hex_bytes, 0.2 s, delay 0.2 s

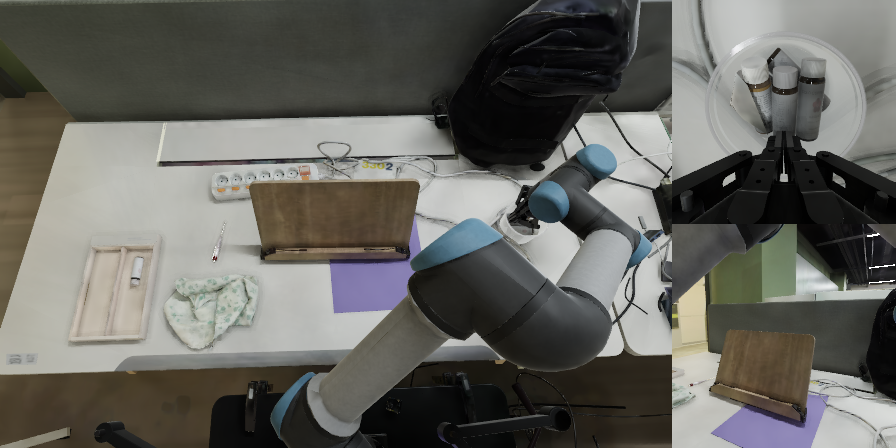R 489 952 445, -17 99 1, -6 0 -100, 1. Camera 1021, 0 91 41, 100 0 0

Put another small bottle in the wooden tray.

7FC8027EF800800800FE9
